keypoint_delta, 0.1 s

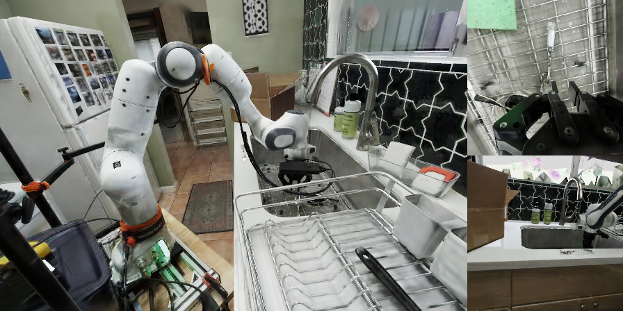R 190 554 723, -2 100 -3, -97 -1 24, 24. Camera 682, -6 44 90, 99 13 0

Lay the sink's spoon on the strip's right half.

R512515497509499504500500508
